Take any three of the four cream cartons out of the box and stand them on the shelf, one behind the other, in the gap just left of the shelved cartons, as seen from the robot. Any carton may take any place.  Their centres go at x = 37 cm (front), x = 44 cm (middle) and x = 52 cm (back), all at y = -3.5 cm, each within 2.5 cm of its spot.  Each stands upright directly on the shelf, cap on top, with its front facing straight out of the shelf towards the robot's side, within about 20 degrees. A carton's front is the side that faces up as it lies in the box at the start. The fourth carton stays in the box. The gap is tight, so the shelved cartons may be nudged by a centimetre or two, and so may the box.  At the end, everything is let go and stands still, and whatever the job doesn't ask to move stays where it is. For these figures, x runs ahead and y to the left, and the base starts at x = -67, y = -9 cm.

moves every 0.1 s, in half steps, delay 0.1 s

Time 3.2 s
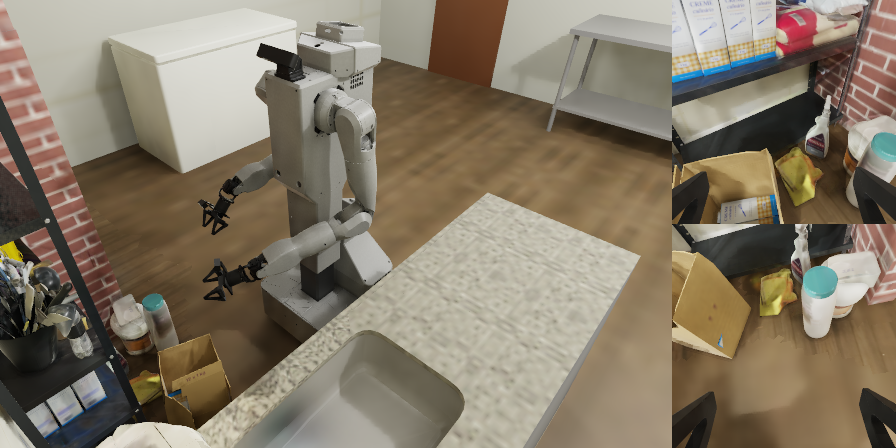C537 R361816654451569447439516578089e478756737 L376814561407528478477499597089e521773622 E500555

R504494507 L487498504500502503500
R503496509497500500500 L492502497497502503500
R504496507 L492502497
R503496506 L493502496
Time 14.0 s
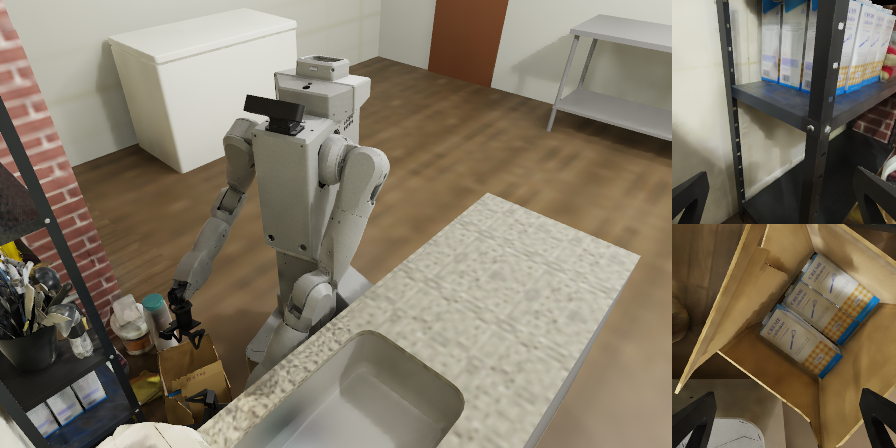C537 R362859529503596472414516548089e400768637 L380841449400498498498495600089e480761506 E500555

R476520511522494505500e355496501 L468510502500512513500
R471534513530492508500e355498476 L477530502501508506500
R475524512526492508500e377502482 L486538502499508503500
R475510503516494506500e403508490 L489530496500510509500
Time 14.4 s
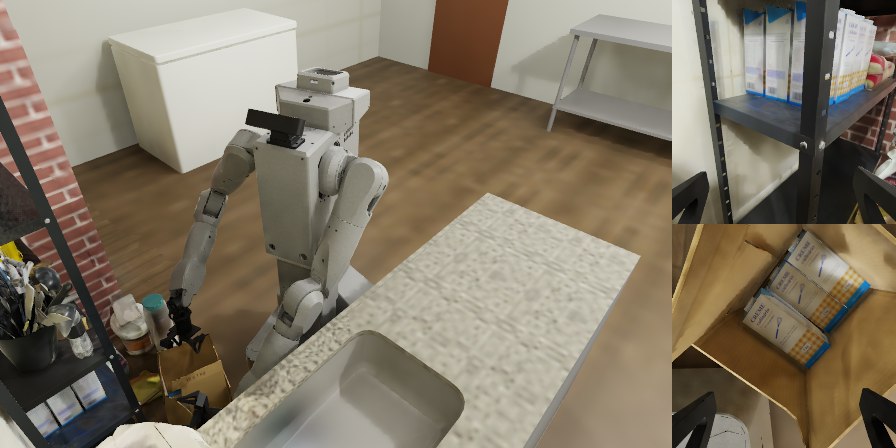C537 R361867531502599487412508547089e378770636 L373842450401492507507497600089e474766502 E500555

R473506499510496507500e426518492 L489526496502510508500
R477538497510492507500 L475524494500508504500
R488542497507492506500 L477522493498508505500e492556493
R502530499e455528494 L481518498500508509500
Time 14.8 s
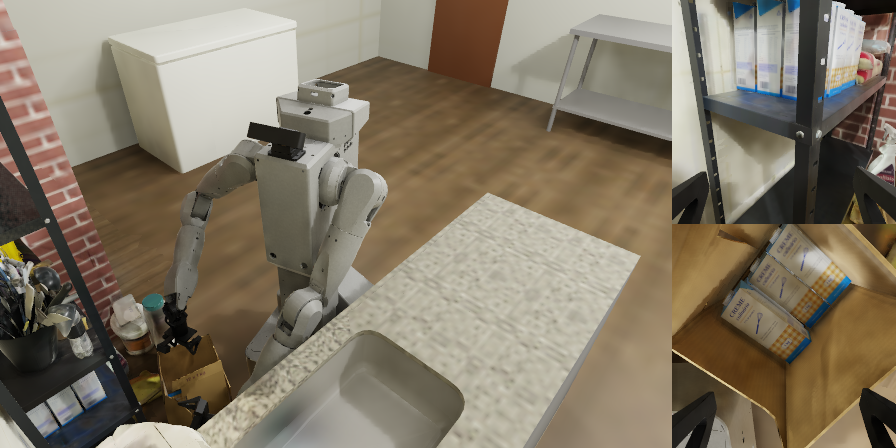C537 R357869530499600493410502544089e365772634 L371845449402489513514498599089e473774500 E500555

R501544502507494501500e454528486 L480528500500508504500
R482538504506494504500 L484528499500508504500
R472520493 L490522498501508506500
R493532494503496501500e463526486 L483522497500506504500
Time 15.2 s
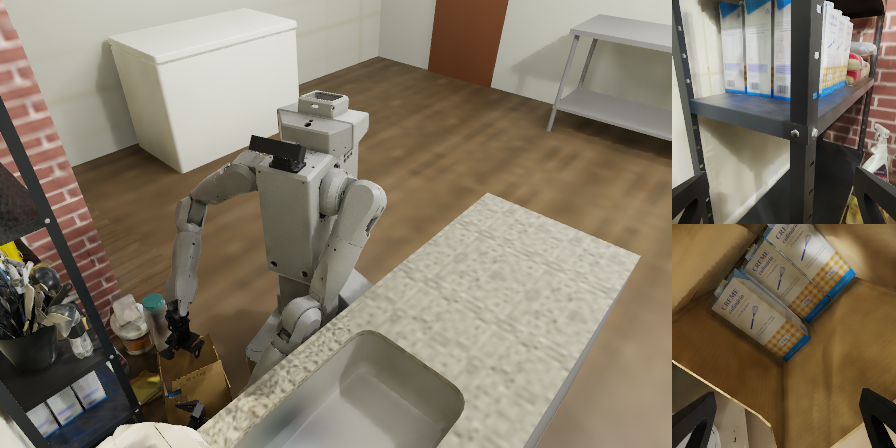C537 R357874531499600496409500542089e359777632 L369848449403486519519499598089e472781499 E500555

R499534503504496500500e454518486 L482520495501506506500
R490550502505490502500 L483518497502510508500e483538486
R472560491501486506500 L479520498502510508500
R487580495503482501500e467540471 L478522495499508507500
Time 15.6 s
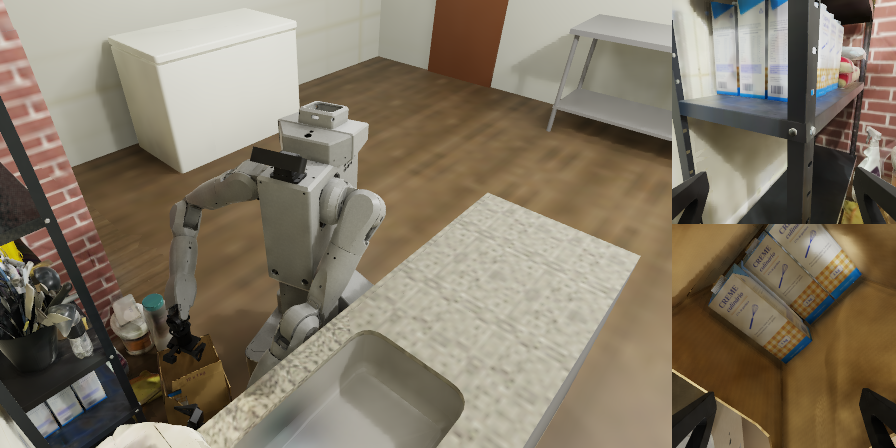C537 R356881530498600498407499536089e353781630 L366851448405482525525499597089e470788497 E500555

R499568503504488498500e462528475 L484520499498506505500
R493566503503484501500 L491518500
R469564490500480504500 L497512499
R475570489502478504500e486514456 L498504501e505516502
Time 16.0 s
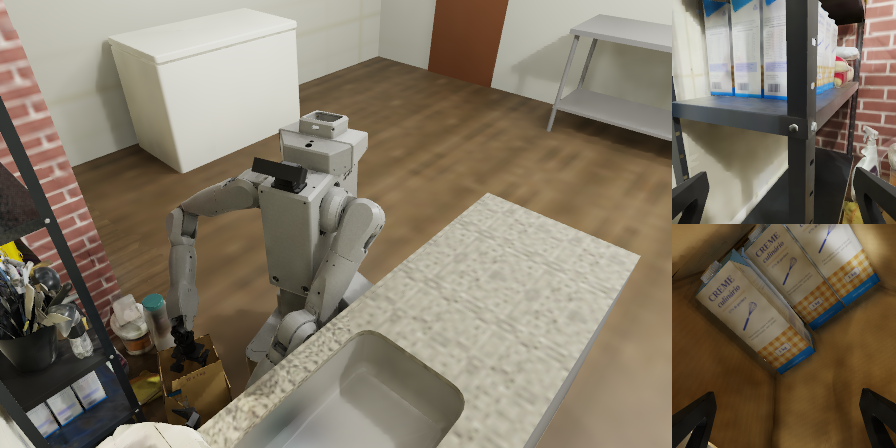C537 R358894533500600501403500525089e349786626 L364853448406480527528501596089e468793496 E500555

R495552494503486501500e483504459 Le505514502
R498552490500480500500
R484560485498472501500
R480554485501476502500
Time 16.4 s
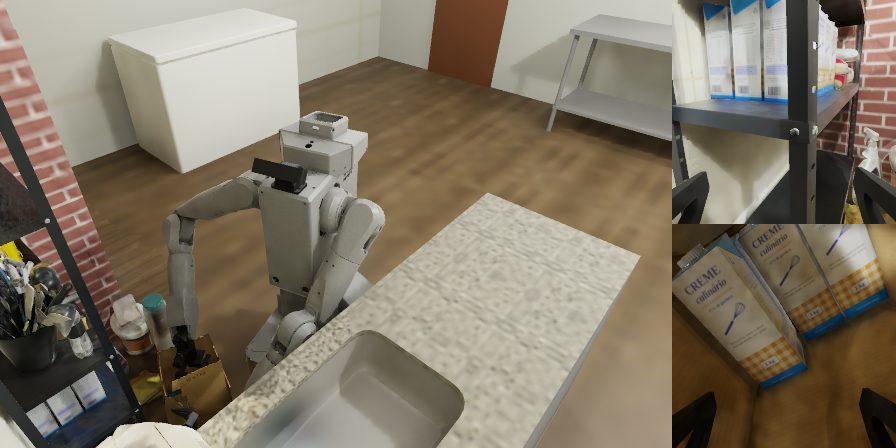C537 R357908534500600503400500507089e347787618 L363852448406479527528501596089e468793496 E500555

R493540490504474498500e483500448
R502530490505466496500e475492445
R501520488503458492500e472484444
R494510483503456492500e473482446
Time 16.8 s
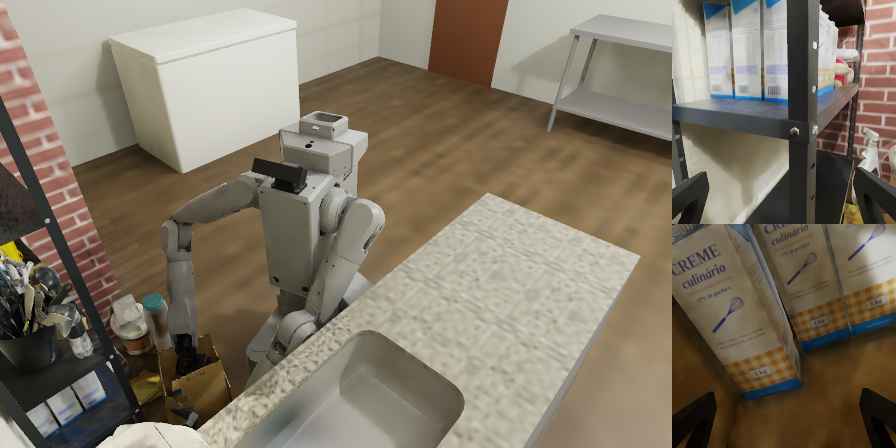C537 R359915536503600507401504490089e346787611 L363852448406479527528501596089e468793496 E500555

R497504484503460488500
R507502486504462485500
R511508491506474484500
R521516493506482484500
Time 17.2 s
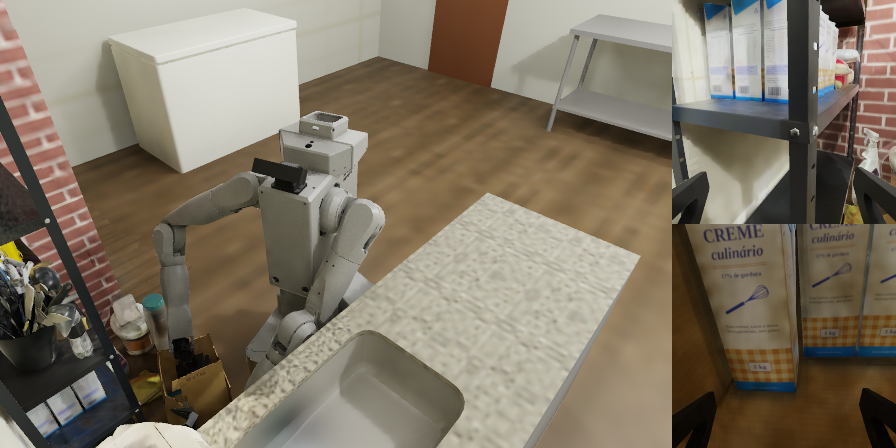C537 R360916536511599513408515464089e342785603 L363852448406479527528501596089e468793496 E500555

R523532494504492485500
R523542498506496489500e512524464
R520540500505500491500e514524467
R520530495503500492500
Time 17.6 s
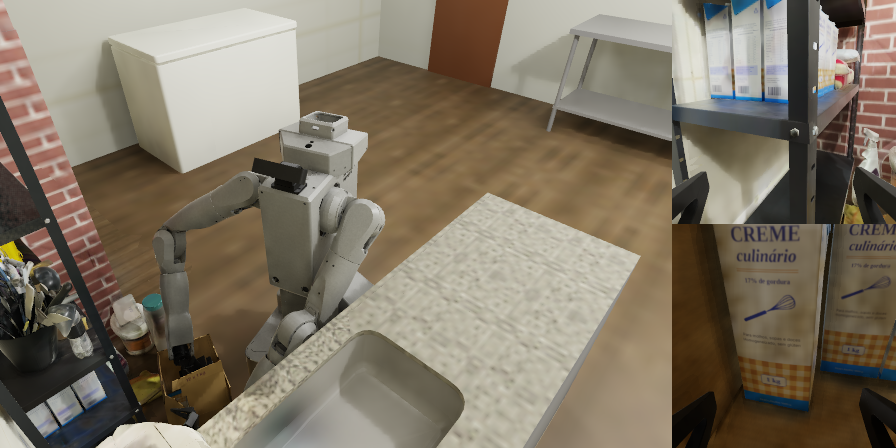C537 R365923537520596518412526460089e344787597 L363852448406479527528501596089e468793496 E500555

R508516488
R506516493
R505518497501500497500
R507520501
